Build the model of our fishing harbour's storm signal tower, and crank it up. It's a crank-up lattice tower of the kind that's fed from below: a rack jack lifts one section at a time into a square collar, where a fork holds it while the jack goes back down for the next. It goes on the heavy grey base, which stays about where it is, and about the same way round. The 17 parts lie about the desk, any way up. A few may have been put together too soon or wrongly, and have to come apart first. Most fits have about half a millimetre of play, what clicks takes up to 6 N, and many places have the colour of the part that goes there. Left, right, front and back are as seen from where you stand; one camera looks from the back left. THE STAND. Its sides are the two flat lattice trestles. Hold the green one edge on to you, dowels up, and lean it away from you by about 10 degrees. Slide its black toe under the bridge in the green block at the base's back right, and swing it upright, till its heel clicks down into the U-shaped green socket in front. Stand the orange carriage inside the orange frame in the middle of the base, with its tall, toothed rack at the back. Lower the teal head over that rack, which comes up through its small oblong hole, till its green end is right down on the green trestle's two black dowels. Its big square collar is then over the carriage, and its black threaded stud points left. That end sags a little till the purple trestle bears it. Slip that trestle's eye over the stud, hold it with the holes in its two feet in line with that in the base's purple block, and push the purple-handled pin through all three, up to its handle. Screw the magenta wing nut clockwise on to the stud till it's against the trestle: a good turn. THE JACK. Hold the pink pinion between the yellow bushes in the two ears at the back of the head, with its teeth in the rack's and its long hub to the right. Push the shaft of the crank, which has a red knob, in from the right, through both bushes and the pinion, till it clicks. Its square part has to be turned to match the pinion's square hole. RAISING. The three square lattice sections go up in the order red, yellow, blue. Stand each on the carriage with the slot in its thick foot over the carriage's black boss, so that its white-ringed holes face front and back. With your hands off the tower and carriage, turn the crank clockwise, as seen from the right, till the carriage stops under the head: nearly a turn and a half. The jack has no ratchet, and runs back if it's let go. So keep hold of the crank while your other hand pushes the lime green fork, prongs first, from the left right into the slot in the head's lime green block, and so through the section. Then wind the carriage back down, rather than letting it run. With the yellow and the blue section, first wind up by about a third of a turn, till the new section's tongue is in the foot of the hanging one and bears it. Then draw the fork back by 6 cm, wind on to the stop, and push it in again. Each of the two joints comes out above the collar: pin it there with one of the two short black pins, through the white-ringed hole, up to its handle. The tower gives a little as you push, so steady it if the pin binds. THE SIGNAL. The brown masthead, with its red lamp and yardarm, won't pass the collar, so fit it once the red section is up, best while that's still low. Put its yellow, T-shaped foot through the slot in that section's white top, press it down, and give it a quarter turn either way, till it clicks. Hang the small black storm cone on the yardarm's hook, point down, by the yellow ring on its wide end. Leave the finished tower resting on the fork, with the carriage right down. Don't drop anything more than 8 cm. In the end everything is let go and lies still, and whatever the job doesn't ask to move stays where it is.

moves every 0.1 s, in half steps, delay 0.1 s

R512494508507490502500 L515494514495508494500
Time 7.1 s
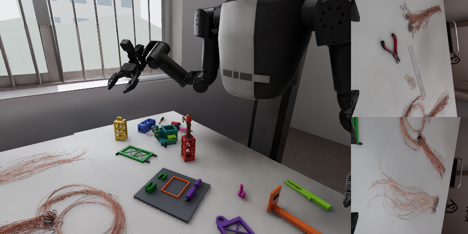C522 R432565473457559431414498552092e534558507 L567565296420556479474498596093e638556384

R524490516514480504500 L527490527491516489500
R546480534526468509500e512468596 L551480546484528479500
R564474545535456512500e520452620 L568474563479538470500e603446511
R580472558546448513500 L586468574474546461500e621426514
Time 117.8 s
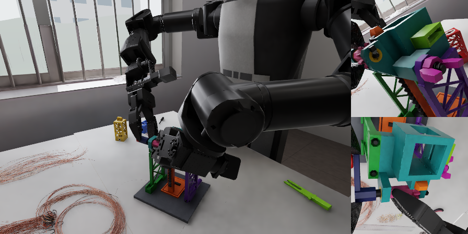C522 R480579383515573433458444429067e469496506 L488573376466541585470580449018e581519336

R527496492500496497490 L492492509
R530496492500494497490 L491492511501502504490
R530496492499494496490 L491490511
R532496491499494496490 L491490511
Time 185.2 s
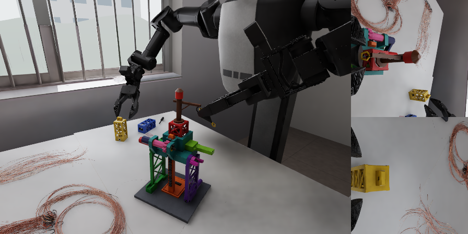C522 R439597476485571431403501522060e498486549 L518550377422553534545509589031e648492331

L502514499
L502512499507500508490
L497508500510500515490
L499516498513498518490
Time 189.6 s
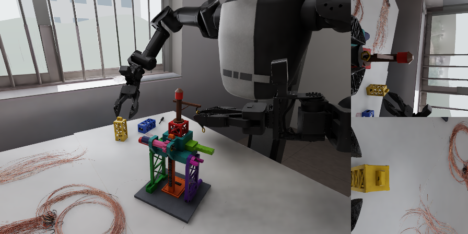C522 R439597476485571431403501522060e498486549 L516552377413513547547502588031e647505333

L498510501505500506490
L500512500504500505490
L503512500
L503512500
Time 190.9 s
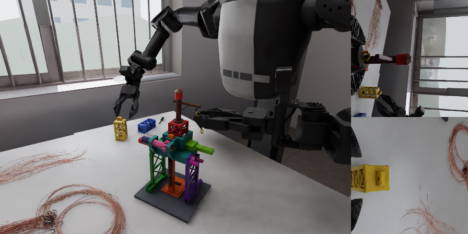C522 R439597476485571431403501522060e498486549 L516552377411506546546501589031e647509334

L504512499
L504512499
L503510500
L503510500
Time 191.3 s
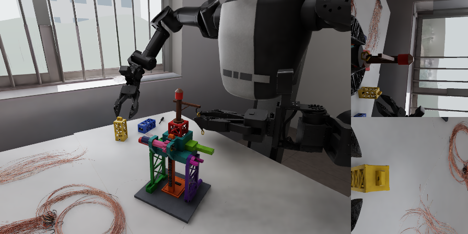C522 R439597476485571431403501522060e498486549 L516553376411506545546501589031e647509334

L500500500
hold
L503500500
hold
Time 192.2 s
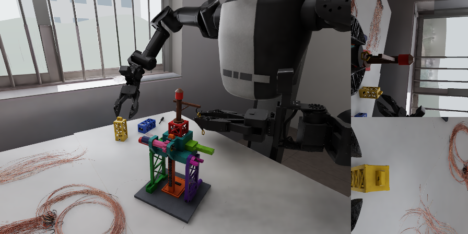C522 R439597476485571431403501522060e498486549 L517553376411507546546501589032e647508334

L500500500500500500514
L501496502498500501506
R498518494491500502500
R495534488481500506500
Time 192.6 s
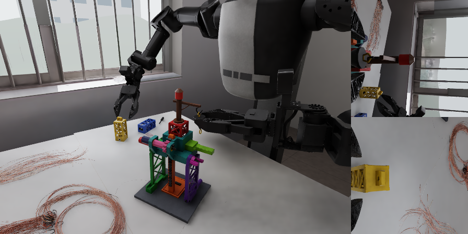C522 R438596475484569430403500522060e497488548 L517553376411506545546501589047e647508334

R505564493477500504500
R505576496473502505500
R506574492483500502500
R511566491492498499500
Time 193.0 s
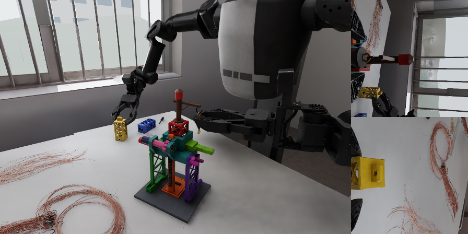C522 R436605470480553417403499523060e489501540 L517553376411506545546502589048e647508334

R498536483
R503530482
R499514490502500499469
R500506497502500499469
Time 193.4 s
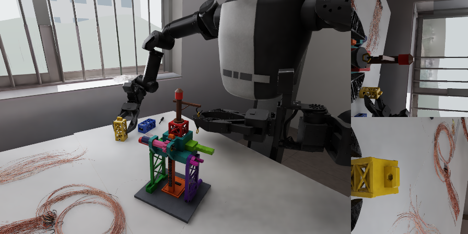C522 R437612467480550416403500523057e487510533 L517553376411506545545502589048e647508334

R499502498500500500476
R499500498500500500486
R500500500500500500486
R500500500500500500486
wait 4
R500486500 L513500494
R500470500 L528498486
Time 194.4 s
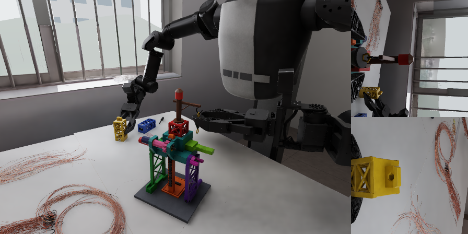C522 R436612467480550416403500523043e487511533 L517553376411506545545502589048e647508334

R497462497 L535504483
R501462492 L535508480
R521472479502500499490 L527526482499504493489
R535476470505502496490 L519544486496508490489
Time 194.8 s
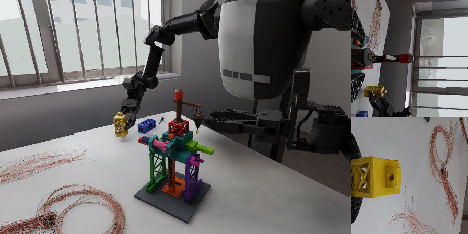C522 R438607467481551416403501523043e488504537 L523552374411505546546502589048e649503334

R559474452503502495490 L518564484494508487491
R572468440502502496490 L518576484492508485500
R584470429 L518572487492504485500
R587472427497502497490 L518564487492502485500
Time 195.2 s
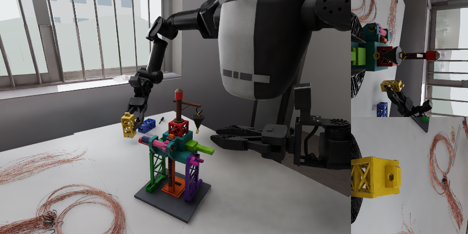C522 R451603457481555419403502524043e491496543 L528565371415516551552501586037e649504334

R592482423495504497490 L510550494495500488500
R595486420495504497490 L504540499496496490500
R602500416495502497490 L501522502
R600504410493500498490 L501506504
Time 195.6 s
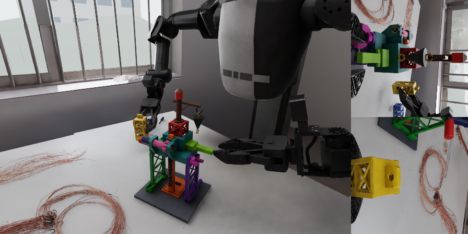C522 R468599442478553418404503528043e491496543 L529574369416524549551501586037e649505334

R600510408495500497490
R597512407496500498490
R596512406
R596512406497500500490e466566415
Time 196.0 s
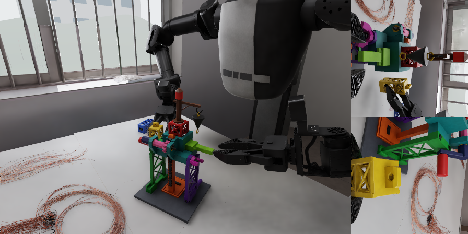C522 R486601423477551417404504529043e486507533 L530574370416525549551500586037e649505334

R587510408497498503490e469564410
R584512411498494501490
R562514428501496502490
R547512438501496502490
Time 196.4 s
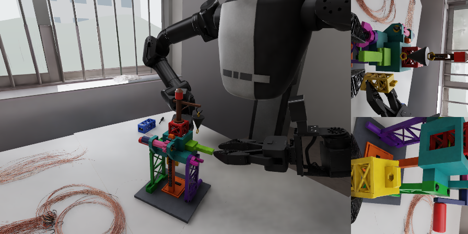C522 R502604405477550416404502528043e481519517 L530574370416525549551500586037e649505334

R528510457
R521508469500498503490
R509506486
R503502495
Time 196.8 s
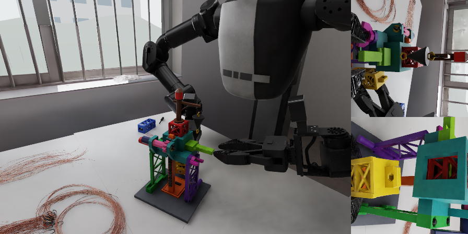C522 R508606397477550416404501526043e480525508 L530574370416525549551500586037e649506334

hold
hold
R494504481500512500490
R488508462500526500490
R493504443499532498490
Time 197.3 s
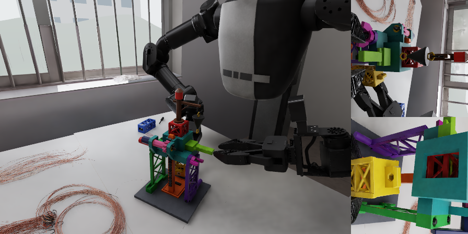C522 R507606396474550418405500530043e481526506 L530574370416525549551500586037e649506334

R491502438500536497490
R489498448499520498490
R491498463
R487504488
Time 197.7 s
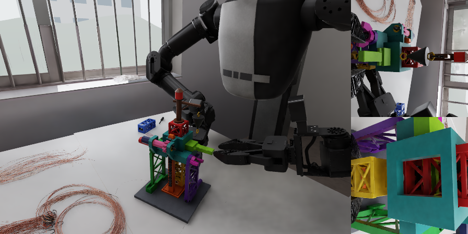C522 R505607384458550425413501549043e485535494 L530574370416525549551500586037e649506334

R496498493
hold
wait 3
R499504498
R500508500
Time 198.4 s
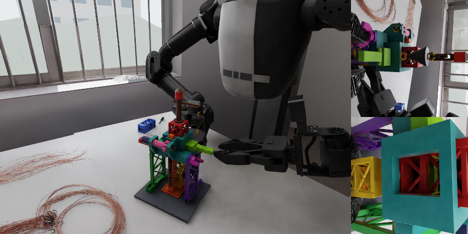C522 R504607383457550425413501550043e485535493 L530574370416525549551500586037e649506334

R501506502
R504508502
R503510500
R501510502
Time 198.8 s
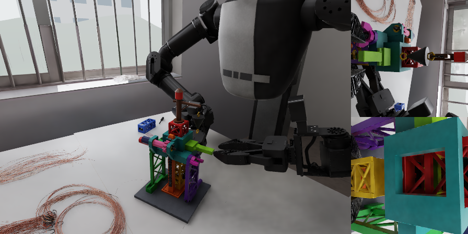C522 R503608382457550425413501550043e485536493 L530574370416525549551500586037e649506334

R500500500
hold
R501500502
R500498503
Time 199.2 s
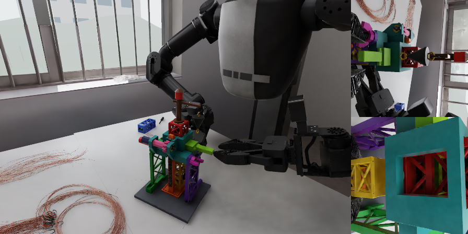C522 R503608382457550425413501550043e486536492 L530574370416525549551500586037e649506334

hold
hold
hold
hold
R501500502500500500514
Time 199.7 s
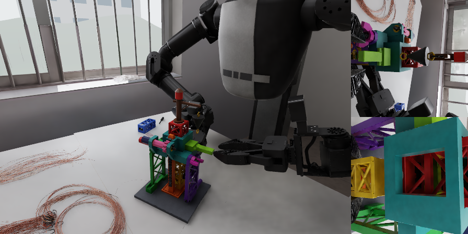C522 R503608383457550425413501549043e485536493 L530574370416525549551500586037e649506334

R501500502500500500514
R501500502500500500511
R500500503500500500505
R508494515
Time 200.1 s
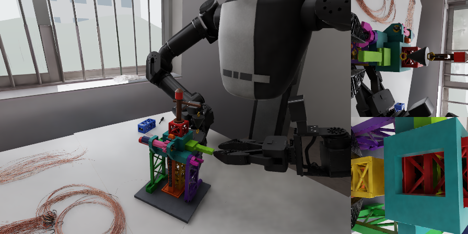C522 R503608383457550425413501549055e485535493 L530574370416525549551500586037e649506334

R515486527
R520482533
R520480533500498500500
R514468546501482513488
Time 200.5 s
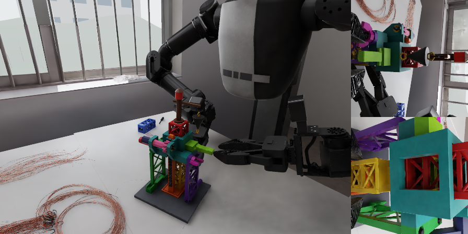C522 R506604387457549424413501549055e484533497 L530574370416525549551500586037e649506334

R506458561503468524488
R482442580505460533491
R467426587504454539500
R448420593504458544500
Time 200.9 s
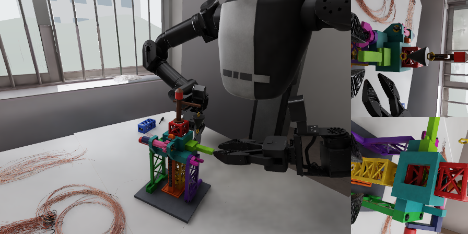C522 R506594401469543415405482526045e480520512 L530574370416525549551500586037e649506334

R441418594503462546500
R440424584501468550500
R437430577499474554500
R448452550495482552500
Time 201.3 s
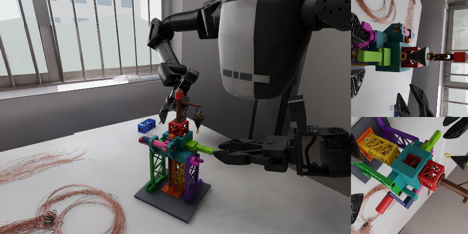C522 R497580417480537409412453501045e486499537 L530574370416525549551500586037e649506334

R453470528489490552500
R466494501484490554500
R468512485481492557500
R478530463479490561500
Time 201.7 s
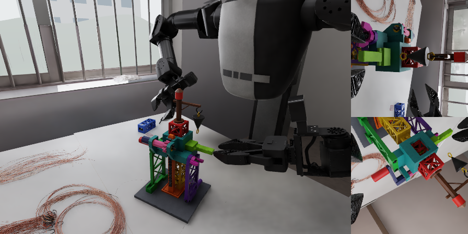C522 R486571422477517404442418500045e490497541 L530574370416525549551500586037e649506334

R480538453477488562500
R485542447477484562500
R480540446477484562500
R483534454482484553500
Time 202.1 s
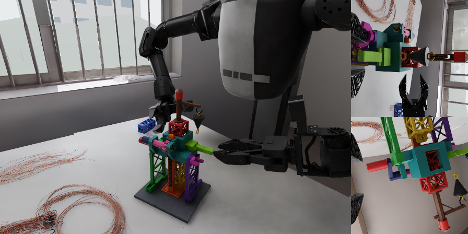C522 R481577413484489402485402513045e479509521 L530574370416525549551500586037e649506334

R486530462488486545500
R488520474491490532500
R491512481494492521500
R496508493499496511500
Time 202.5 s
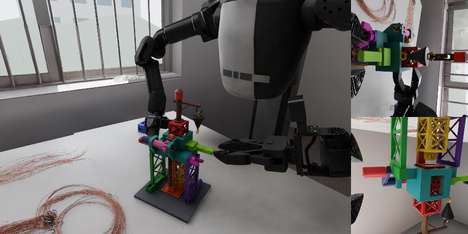C522 R478581406497478403510403522045e477518508 L530574370416525549551500586037e649506334

R497502497
hold
hold
R499498480 L487504509
R500496460 L472506517499502498500
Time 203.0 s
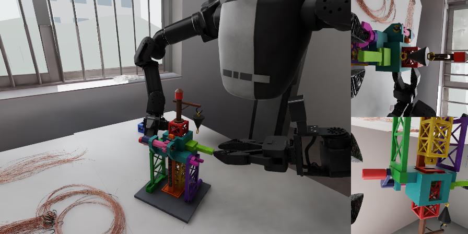C522 R478582405500478403514404522045e477519506 L529575370416525549550500586037e649506334

R500490442 L463504524
R497490436 L459502523
R496490447 L467504520
R497492460 L473502515
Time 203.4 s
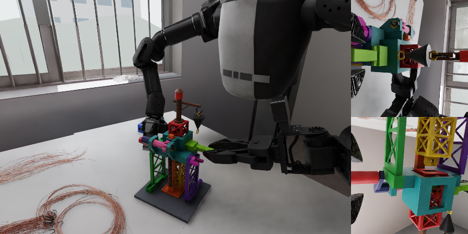C522 R478581394500478403514403522045e476520501 L523577374417526550551500586037e646511335

R497496481500500500463 L485502508498500501471
R498498491500500500463 L493498501498500501471
R497500497500500500472 L499500498500500500479
R499500498500500500488 L500500497500500500491
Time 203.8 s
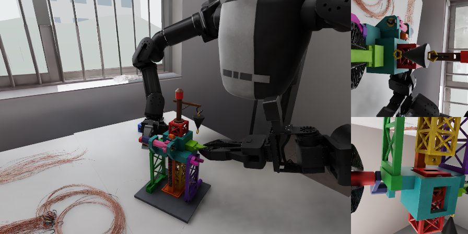C522 R478580390500477403514404522020e476521498 L520577376417526549551500586018e645514335

R499500498500500500488 L499500498500500500491
R499500498500500500488 L500500500500500500491
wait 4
R505490506
R508480512
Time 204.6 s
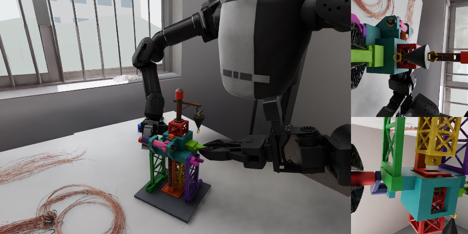C522 R478580390500478403514404522020e476520499 L520577376417526549551500586018e645514335

R509466513
R509456513
R504448505
R499448496
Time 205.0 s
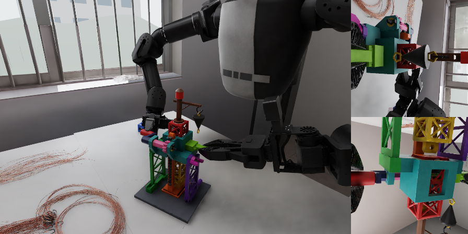C522 R479574392500478402514403522021e474516503 L520577376417526549551500586018e645514335

R494450487
R489452481
R483460472
R481466466
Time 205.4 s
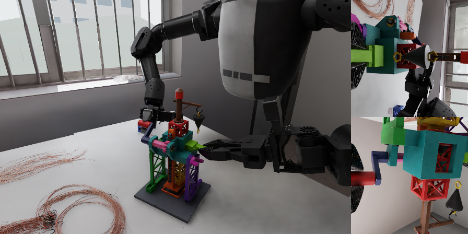C522 R478565390500478402514403522021e473511506 L520577376417526549551500586018e645514335

R480478467
R481488469
R485494476
R489498481
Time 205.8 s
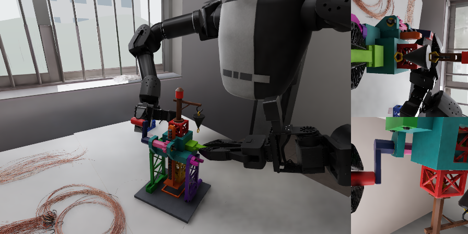C522 R474561384500478403514404522021e472509503 L520577376417526549551500586018e645514335

R494500490
R496500495
hold
hold
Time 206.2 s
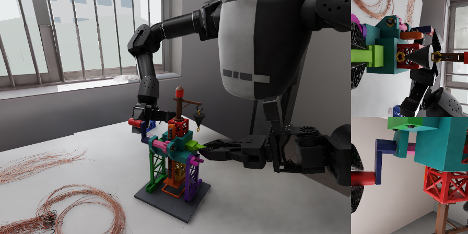C522 R473561381500477403514404522021e471510501 L520577376417526549551500586018e645514335

L505500496
L510500494501500504490
L521502487
L528502483
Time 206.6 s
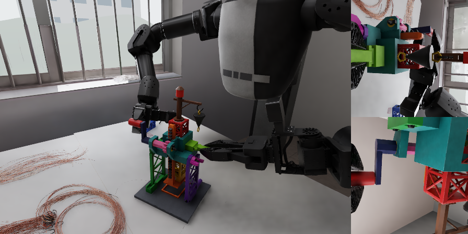C522 R473561381501477403514404522021e471510501 L521577375417524549551500586018e645513335

L531500481
L533500480
L533502480
L533502480
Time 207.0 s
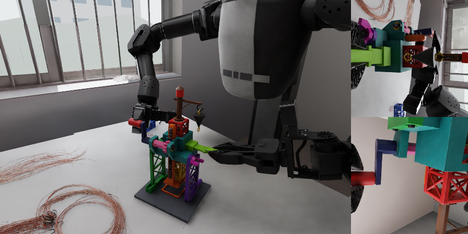C522 R473561381500477403514404522021e471510501 L526577372416524550551501586018e647510335

L530502482
L528502483
L518502490
L506502495
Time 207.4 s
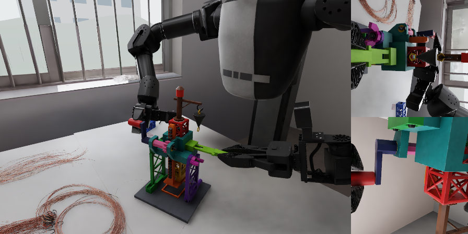C522 R473561381500478403514404522021e471510501 L532577368416524550551501586018e649507335

hold
hold
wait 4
R494502490
R486504478
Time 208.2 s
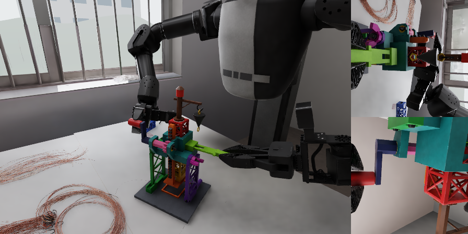C522 R473561381500477403514404522021e471510501 L533577368416524550551501586018e649507335

R480514467
R478522463
R481534466
R483542472
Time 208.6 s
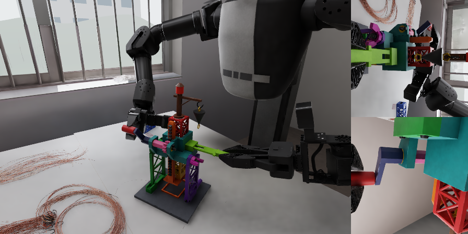C522 R469564375501477403514404522021e472512494 L533577368416524550551501586018e649507335

R490550482
R495554491
R503556503
R508558512
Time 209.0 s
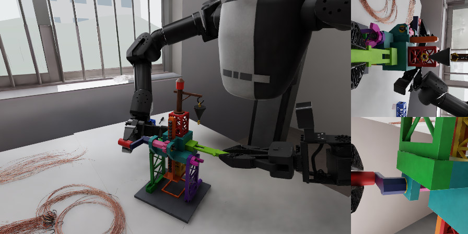C522 R467573372501477403515404523021e474519487 L533577368416524550551501586018e649507335

R514554522
R519550531
R527542540
R532534546
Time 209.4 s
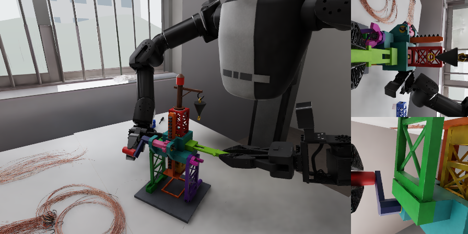C522 R469581376500476403515404523021e477524486 L533577368417524550551501586018e649507335

R533520550
R535506552
R534490548
R530478543
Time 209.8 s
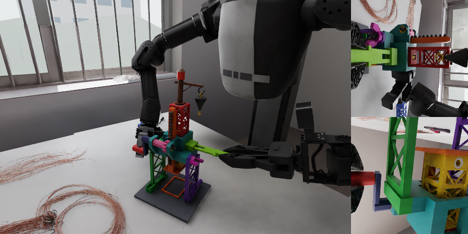C522 R474584384500478403515404522021e477524491 L533577368417524550551501586018e649507335

R525466534e497480551
R519456528e497476551
R513448518
R508444509
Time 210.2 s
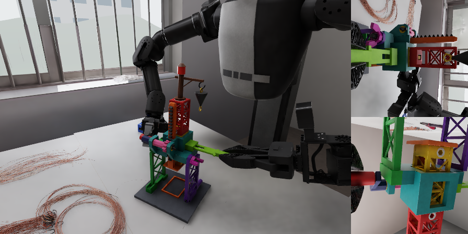C522 R479578392500478402514403521021e476519502 L533577368417524550551501586018e649507335

R502442496
R497442487
R489446478
R485450471
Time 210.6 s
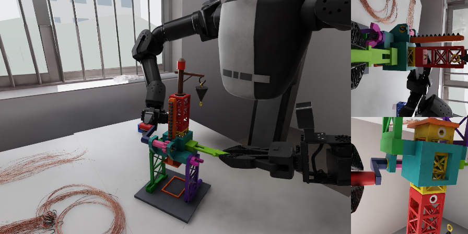C522 R478568391500478402514403521021e474513507 L533577368416524550551501586018e649507335

R479460460
R477472456
R477486459
R480496462
